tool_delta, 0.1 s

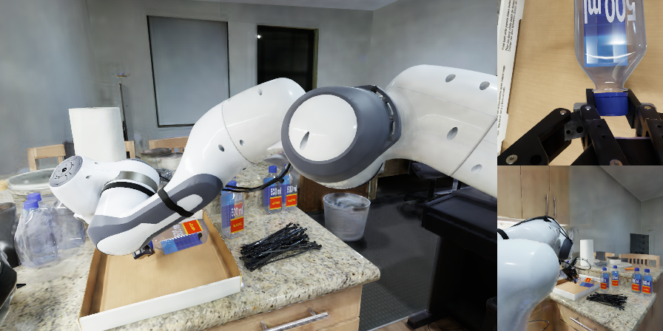R -279 399 669, 14 80 58, 45 47 -76, 32. Camera 438, 0 25 97, 100 1 0

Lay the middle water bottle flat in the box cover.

R504496499503502502468
